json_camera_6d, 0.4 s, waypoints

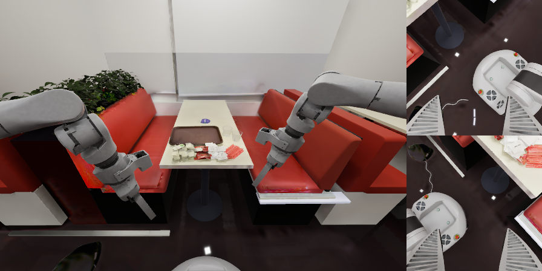R 250 172 643, -19 76 62, 64 -38 66, 119. L -219 253 549, 15 77 62, 70 36 -62, 119. Base. Camera 637, 1 -87 -50
{"right": {"position": [0.250, 0.172, 0.643], "rotation": [-0.741, -0.527, 0.416, 0.644, -0.381, 0.663], "gripper": 0.119}, "left": {"position": [-0.219, 0.253, 0.549], "rotation": [0.696, -0.523, 0.492, 0.702, 0.356, -0.616], "gripper": 0.119}, "base": [0.000, 0.000, 0.000]}

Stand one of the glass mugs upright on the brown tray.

{"right": {"position": [0.250, 0.172, 0.643], "rotation": [-0.742, -0.526, 0.416, 0.643, -0.381, 0.664], "gripper": 0.119}, "left": {"position": [-0.220, 0.253, 0.549], "rotation": [0.696, -0.522, 0.493, 0.703, 0.355, -0.616], "gripper": 0.119}, "base": [0.013, 0.000, 0.000]}
